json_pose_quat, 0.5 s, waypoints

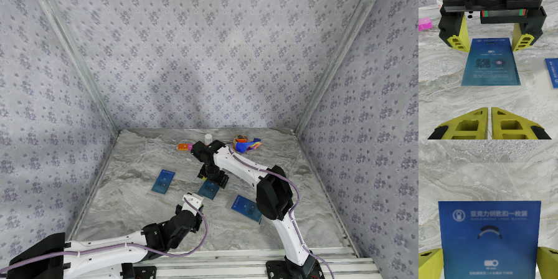R 336 -18 77, 7 -6 -100, -48 -88 2, 75. L 217 48 119, 79 -43 -44, -48 -88 -1, 0. Camera -76 25 811, 68 -3 -73, -3 -100 1
{"right": {"position": [0.336, -0.018, 0.077], "rotation": [0.019, 0.968, -0.247, 0.041], "gripper": 0.075}, "left": {"position": [0.217, 0.048, 0.119], "rotation": [0.129, 0.822, -0.214, 0.513], "gripper": 0.000}}

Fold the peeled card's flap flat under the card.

{"right": {"position": [0.336, -0.017, 0.074], "rotation": [0.018, 0.969, -0.245, 0.040], "gripper": 0.064}, "left": {"position": [0.229, 0.040, 0.117], "rotation": [0.126, 0.822, -0.217, 0.510]}}
